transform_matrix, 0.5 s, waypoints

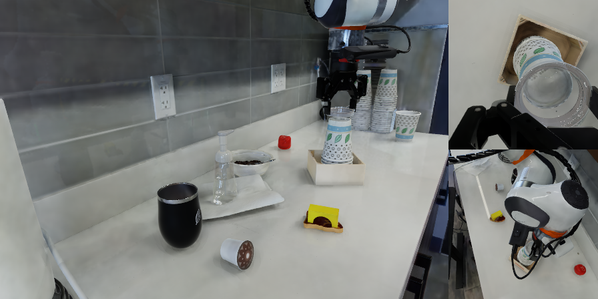R 526 -233 196, -1 0 -100, 40 92 0, 78. Camera 67 528 368, 76 -57 -31, -61 -79 -4
matrix: -0.918 0.398 -0.010 0.526 0.398 0.918 0.002 -0.233 0.010 -0.002 -1.000 0.196; gripper: 0.078

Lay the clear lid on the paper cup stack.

matrix: -0.917 0.399 -0.007 0.524 0.399 0.917 0.000 -0.233 0.006 -0.002 -1.000 0.180; gripper: 0.037
